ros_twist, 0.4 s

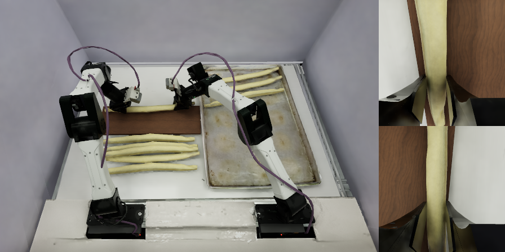R 467 103 45, -5 83 -55, 99 11 8, 27. L 457 326 38, 3 -48 -88, -100 4 -5, 27. Camera -109 45 859, 50 -1 -87, -1 -100 1

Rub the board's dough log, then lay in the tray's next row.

right_twist: {linear: {x: -0.010, y: 0.002, z: 0.015}, angular: {x: 0.00, y: 0.00, z: 0.00}}
right_gripper: {position: 0.012}
left_twist: {linear: {x: -0.007, y: 0.000, z: 0.004}, angular: {x: 0.00, y: 0.00, z: 0.00}}
left_gripper: {position: 0.012}
